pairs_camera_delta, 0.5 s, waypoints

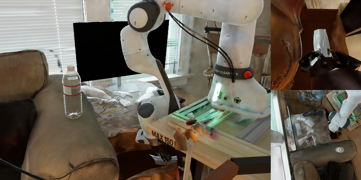R 142 346 1066, 29 78 56, 48 39 -79, 29. Camera 781, 0 -93 -36

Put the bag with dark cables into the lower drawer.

position x=+0 y=-3 z=+5 rotation rx=+0.8 ry=-0.4 rz=+0.8 grip=+24
